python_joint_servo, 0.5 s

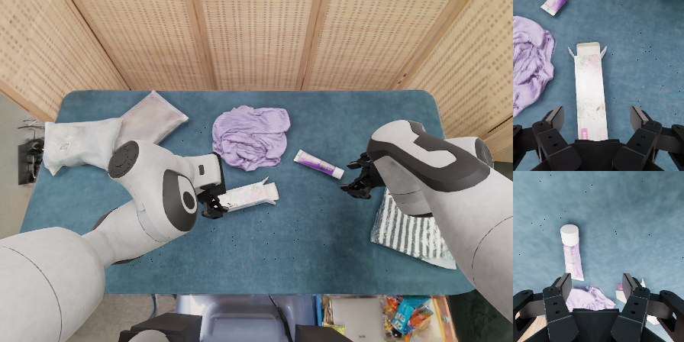R joints 6 7 -13 -138 50 142 16, 508 -249 143, 17 43 -89, -94 33 -2, 59. L joints -18 -5 1 -153 -48 154 55, 425 94 154, 12 -38 -92, -96 -27 -1, 78. Camera 225 -13 873, 36 3 -93, 8 -100 0
right.servo_j([0.101, 0.127, -0.220, -2.416, 0.873, 2.476, 0.282])
right.gripper.move(0.059)
left.servo_j([-0.313, -0.085, 0.019, -2.664, -0.830, 2.682, 0.953])
left.gripper.move(0.078)

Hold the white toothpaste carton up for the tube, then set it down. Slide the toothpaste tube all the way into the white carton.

right.servo_j([0.055, 0.336, -0.198, -2.263, 1.095, 2.439, 0.131])
right.gripper.move(0.060)
left.servo_j([-0.357, 0.111, 0.000, -2.544, -1.183, 2.740, 1.190])
